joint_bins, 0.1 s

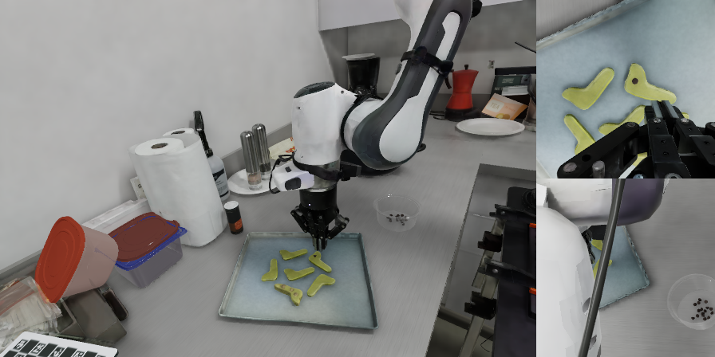R joints -16 34 32 -127 -38 153 -49, 501 184 65, 1 2 -100, -100 -9 -1, 7. Camera 251 594 488, 60 -66 -45, -77 -62 -13

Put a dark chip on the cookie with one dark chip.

130 131 125 129 125 130 130 0
